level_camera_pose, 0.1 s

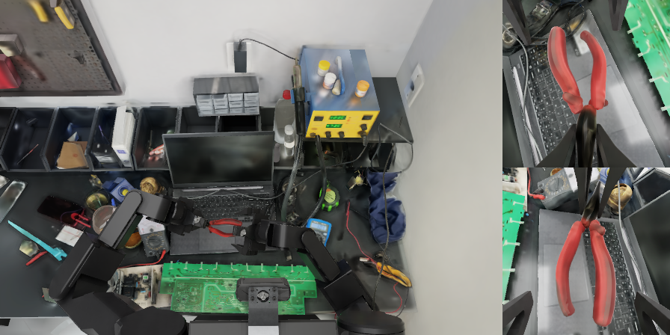R -46 1030 362, -76 57 31, 11 -36 93, 88. L -151 1023 381, 59 80 5, -32 30 -90, 16. Camera 1180, 0 87 49, 100 0 0
R489757341424557531511464593088 L462756345559580505468530410016

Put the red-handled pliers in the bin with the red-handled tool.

R493757338424555534515464592097 L455755347563577512485528405000
